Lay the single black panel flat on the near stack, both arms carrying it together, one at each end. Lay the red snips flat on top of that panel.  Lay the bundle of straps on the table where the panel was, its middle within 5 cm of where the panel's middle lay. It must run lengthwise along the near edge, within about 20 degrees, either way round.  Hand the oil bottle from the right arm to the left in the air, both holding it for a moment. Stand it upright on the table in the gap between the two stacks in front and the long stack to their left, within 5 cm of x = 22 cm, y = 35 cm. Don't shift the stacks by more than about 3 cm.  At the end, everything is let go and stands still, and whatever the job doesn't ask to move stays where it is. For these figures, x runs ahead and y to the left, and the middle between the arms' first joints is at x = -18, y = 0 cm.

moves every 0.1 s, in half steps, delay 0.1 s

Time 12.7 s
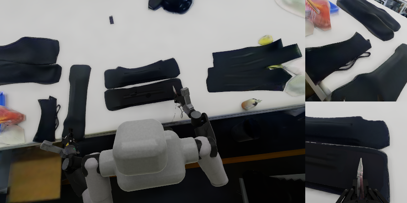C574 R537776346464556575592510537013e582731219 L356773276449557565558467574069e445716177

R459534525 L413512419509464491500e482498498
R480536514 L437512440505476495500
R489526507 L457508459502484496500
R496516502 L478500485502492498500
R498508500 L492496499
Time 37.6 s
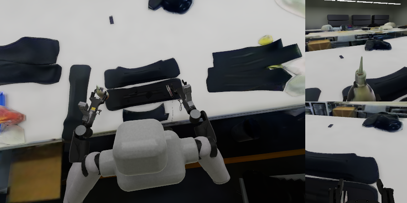C574 R540754358470530590595501531069e585731221 L414748340521517596598500478060e405723197

R526498505 L407538469498484500490
R510500501 L434560478500490500490
L459578487
L478582495
L488568501
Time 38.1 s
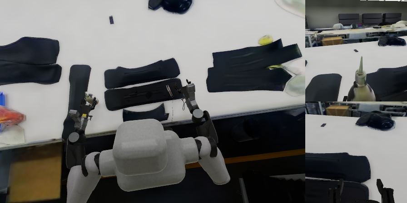C574 R545753358473531591596500528069e585730220 L396761334512517598599500488060e408723195

L492552503
L496534504
L500526502
L502512502
hold
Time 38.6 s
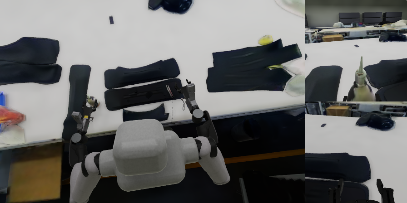C574 R545753358473531591596500528069e585730220 L395772334511517598599500488060e409727199

hold
hold
L500500500500500500514
L500500500500500500511
L500500500500500500509
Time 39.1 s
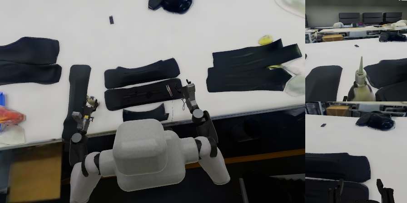C574 R545753358473531591596500528069e585730220 L395772334512517598599500488064e410727199

hold
hold
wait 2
L497496477
L495492457
L490490428
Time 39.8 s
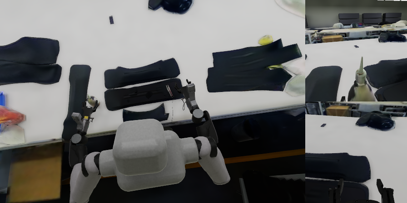C574 R545753358473531591596500528069e585730220 L395771331512517598599500488069e410726197

L488488410
L489494422
L491496443
L495496471
L497500490
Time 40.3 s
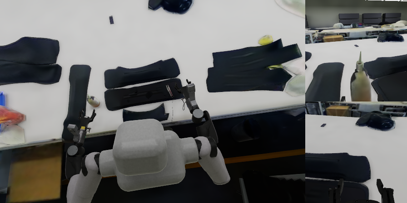C574 R545753358473531591596500528069e585730220 L393769315512517598599500488069e412717186

hold
hold
hold
hold
hold
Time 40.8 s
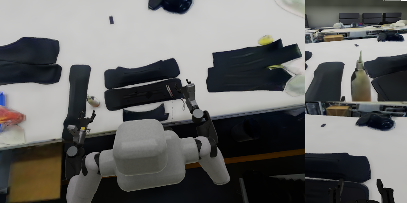C574 R545753358473531591596500528069e585730220 L393769314512517598599500488069e412717186

hold
hold
hold
hold
hold
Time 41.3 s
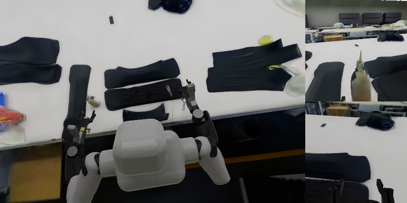C574 R545753358473531591596500528069e585730220 L393769314512517598599500488069e412717186

hold
hold
hold
hold
hold
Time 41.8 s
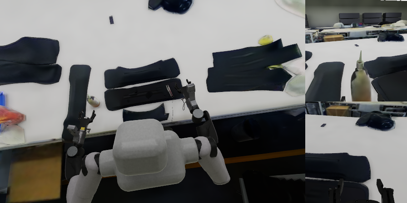C574 R545753358473531591596500528069e585730220 L393769314512517598599500488069e412717186

done
